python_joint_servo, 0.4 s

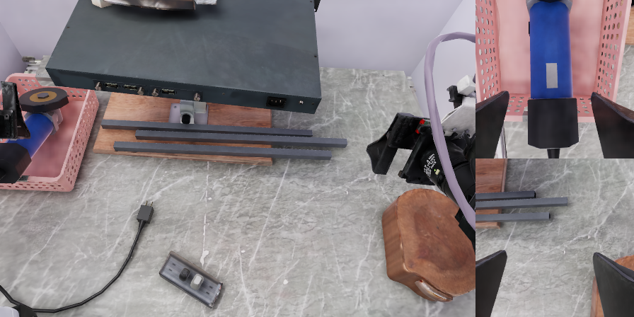R joints -5 54 53 -28 -7 5, 308 -306 238, 88 5 -48, -1 -99 -13, 88. L joints 23 95 81 -45 14 18, 372 433 157, 57 -2 -82, 2 -100 4, 88. Camera 2 -3 700, 51 -4 -86, 1 -100 6
right.servo_j([-0.082, 0.948, 0.922, -0.482, -0.124, 0.079])
right.gripper.move(0.088)
left.servo_j([0.404, 1.651, 1.410, -0.779, 0.241, 0.308])
left.gripper.move(0.088)

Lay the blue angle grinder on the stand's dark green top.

left.servo_j([0.352, 1.810, 1.440, -0.706, 0.152, 0.262])
